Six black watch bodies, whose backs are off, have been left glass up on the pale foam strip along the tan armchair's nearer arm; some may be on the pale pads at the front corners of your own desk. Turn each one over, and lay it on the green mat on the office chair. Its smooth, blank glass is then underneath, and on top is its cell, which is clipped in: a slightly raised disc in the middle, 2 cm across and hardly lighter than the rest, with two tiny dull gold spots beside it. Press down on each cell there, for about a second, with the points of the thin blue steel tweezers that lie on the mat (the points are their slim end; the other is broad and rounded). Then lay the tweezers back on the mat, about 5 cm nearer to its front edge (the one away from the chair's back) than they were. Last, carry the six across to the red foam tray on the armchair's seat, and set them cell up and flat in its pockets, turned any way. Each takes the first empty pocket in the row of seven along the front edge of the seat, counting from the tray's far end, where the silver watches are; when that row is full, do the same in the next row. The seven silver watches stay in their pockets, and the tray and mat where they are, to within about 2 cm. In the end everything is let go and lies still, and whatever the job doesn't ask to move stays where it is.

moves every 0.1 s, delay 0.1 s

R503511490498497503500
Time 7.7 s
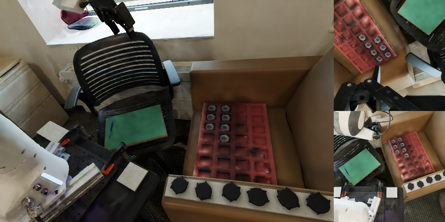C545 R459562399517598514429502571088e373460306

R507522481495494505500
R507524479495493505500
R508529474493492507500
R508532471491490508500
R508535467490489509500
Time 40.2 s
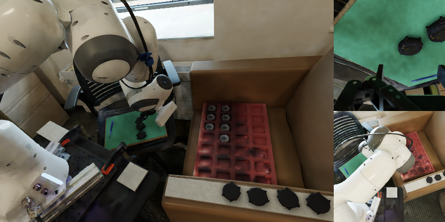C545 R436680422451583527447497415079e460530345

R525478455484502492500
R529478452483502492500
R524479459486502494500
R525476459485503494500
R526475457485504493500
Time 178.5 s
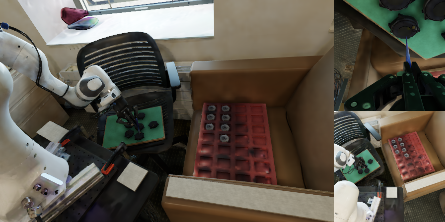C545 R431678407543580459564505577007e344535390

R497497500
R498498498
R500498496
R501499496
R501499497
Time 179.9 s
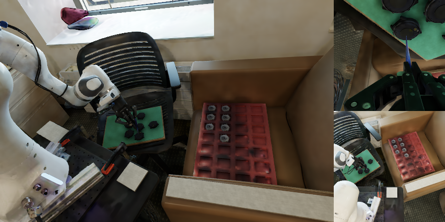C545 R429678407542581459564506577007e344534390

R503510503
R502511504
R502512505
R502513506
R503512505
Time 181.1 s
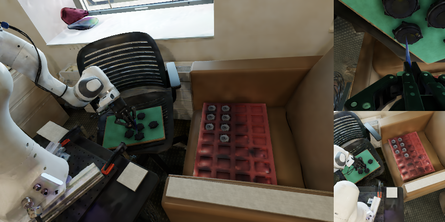C545 R428680407542581459564506577007e344535390

R505509504
R505508504
R505508504
R505508504
R504508504
R504508504
R504508504
R504508504
R504508504
R504508504
R502499502
R500491499
R500483501
R500475502
R500472515
R499471525
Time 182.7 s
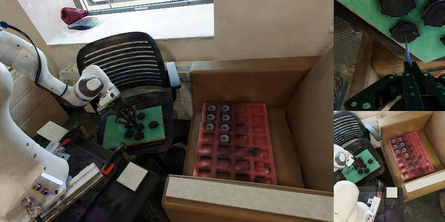C545 R429678408543581460563504577007e344534390

R497477520
R496484523
R496491522
R497495522
R498497519
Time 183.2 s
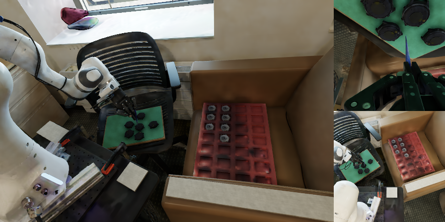C545 R429673417543581461563504578007e344532390

R501501516
R503504512497501499493
R503504508497501499493
R503506504497500499493
R502507501
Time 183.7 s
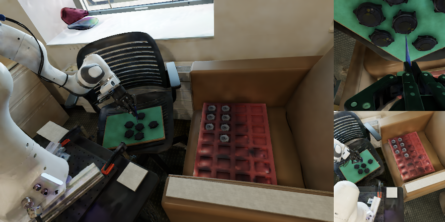C545 R428674423542582461563504577007e346533391

R501506499
R500507499
R499507499
R498507499
R498508498
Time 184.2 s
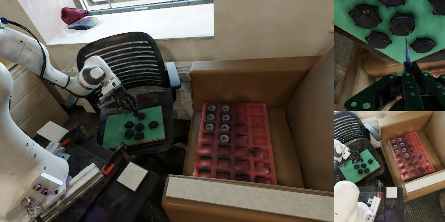C545 R429676424543581461563504578007e346536392

R498506498
R498504498
R498502498
R497501498
R497501499
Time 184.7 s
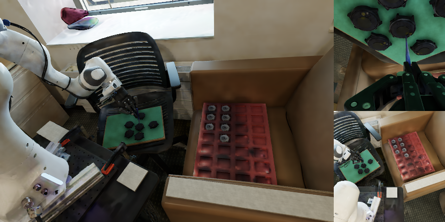C545 R429677424543581460563505578007e346538392

hold
hold
hold
hold
hold
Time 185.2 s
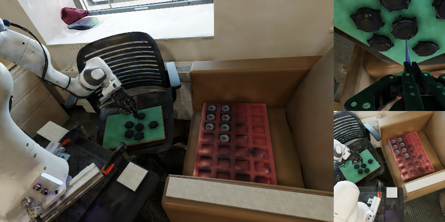C545 R429678423543580459563506577007e346538392

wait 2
R502502500
R502505499
R502505499
R501507500
R500508500
R498508501
R497508502
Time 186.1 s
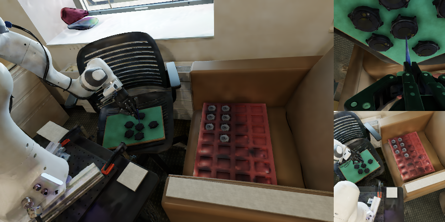C545 R430679423543580458563506577007e347540392

R495509503
R494509503
R494508503
R494508503
R494507503
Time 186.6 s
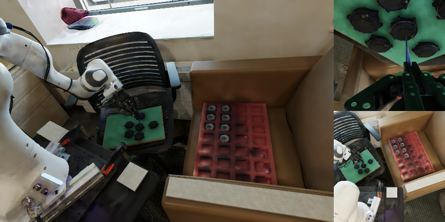C545 R430680423544580458564506577007e347540392

R494507503
R494507503
R494507503
R494507503
R495507503
R495507503
R495507503
R495507503
R495507503
R495507502
R497498501
R500490500
R499482499
R498475498
R487473491498503503493
R477472481495505505493
R469476474492506506493
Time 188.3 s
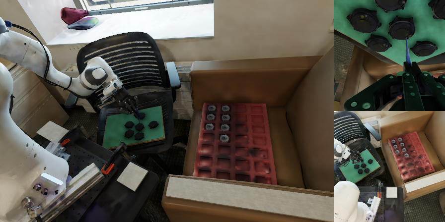C545 R428677423541580456565507575007e347539392

R468481473492506506493
R470486474493506505493
R479489479495504503493
R484492482497503503493
R487495484497503502493
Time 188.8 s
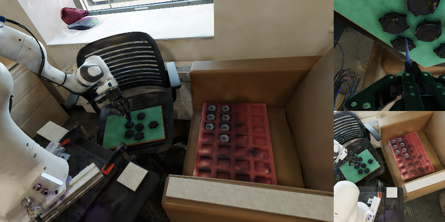C545 R420676418535578448569516571007e346535392

R489494486498503502493
R492497489499502501493
R495498492
R497499493
R498501494
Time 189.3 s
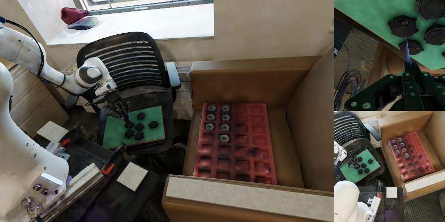C545 R417677416533578446570519569007e345536391

R500503495
R501504496
R502504497
R503503497
R503501498
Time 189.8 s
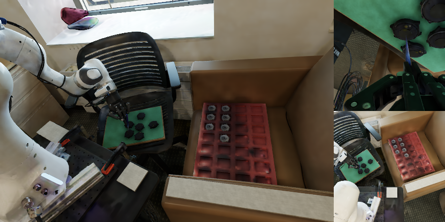C545 R416678415532577446570519569007e346536391

R503500498
R502499498
R502499498
R502499498e504495502
R502498498e504495502
R501498498
R501497499
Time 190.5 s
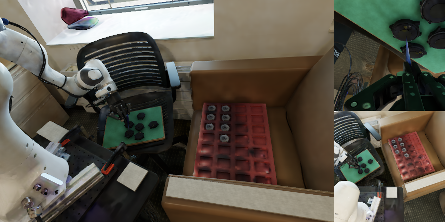C545 R416679415532578446571519568007e346537392

R500497499
R499496499
R499496499
R499496499
R499497499
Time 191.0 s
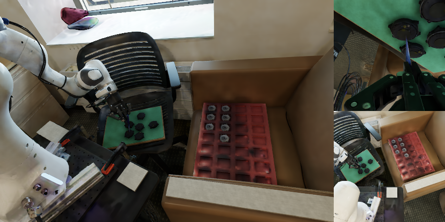C545 R417679415533578446570518569007e347536392

R499498499
hold
hold
hold
hold
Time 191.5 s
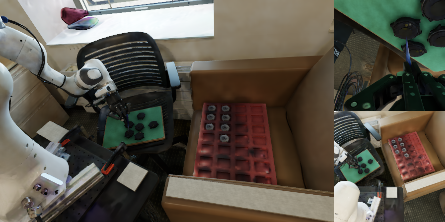C545 R416678414532578446570519569007e347535392

hold
R501503501
R502505501
R502507501
R502508501
R501509502
R500509504
R500510505
R500510506
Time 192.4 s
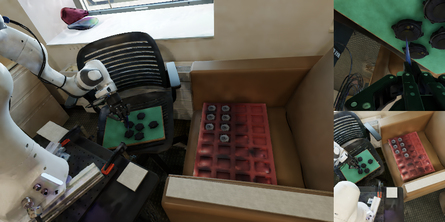C545 R416679414531578446570519568007e347535392

R500510506
R501510506
R501510506
R501510506
R501510506
R501510506
R501509506
R501509505
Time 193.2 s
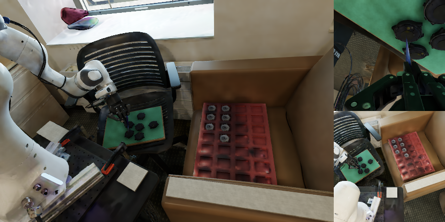C545 R416680414532578446570519569007e347535392

R501508505
R501508505
R501508505
R501508505
R501508505
R501508505
R501508505
R501508505
R501508505
R501500502
R501491500
R501483501
R500475502
R500474515501500501493
R499474525501500502493
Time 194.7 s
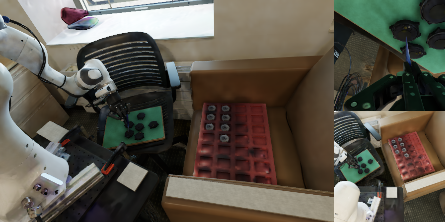C545 R416678416532578447570518569007e348535392

R498479530500500503493
R498486530499500504493
R498491526499500504493
R500494518498500503493
R501498513498500502493
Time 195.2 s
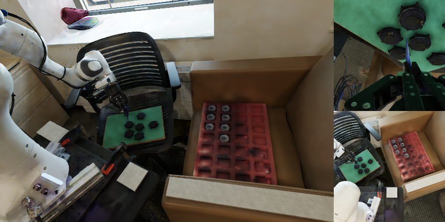C545 R415674428530581450570517569007e350533393

R501502509498500502493
R500503505497499501493
R500506501497499501493
R500508498497499501493
R499507496497499501493
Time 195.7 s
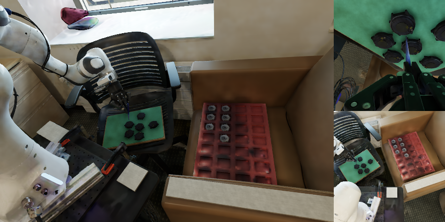C545 R416675432529582450570517569007e352534395

R499507496497499501493
R499507496497500501493
R499507497
R500507497
R500505496
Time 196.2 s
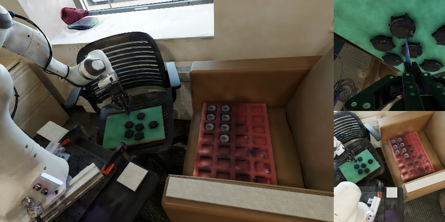C545 R416678431529582450570518570007e353536395

R499503496
R498501496
R498500496
R498500496
R498500497
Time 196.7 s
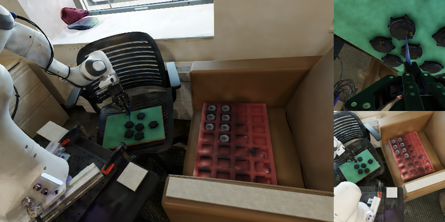C545 R416678431529581449570519569007e354537395

R499500498
hold
hold
hold
hold
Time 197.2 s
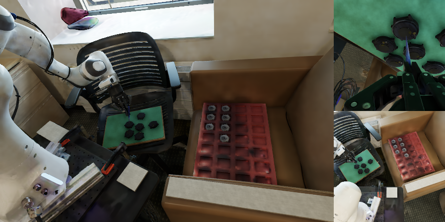C545 R415679430528581448570520569007e354538395

hold
hold
hold
hold
hold
